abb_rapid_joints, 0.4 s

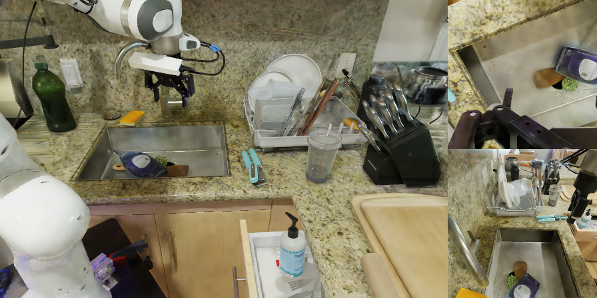R joints 17 -13 12 -130 9 121 -11, 421 265 243, 2 11 -99, -56 82 8, 89. Camera 36 -480 612, 52 66 -54, 78 -62 0
MoveAbsJ [17.2,-13.5,12.1,-129.8,9.4,121.0,-11.0], vmax, fine, tool0;
g_MoveTo 88.6;

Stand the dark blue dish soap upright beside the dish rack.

MoveAbsJ [23.9,1.1,18.9,-126.1,6.9,138.3,-23.2], vmax, fine, tool0;
g_MoveTo 77.5;
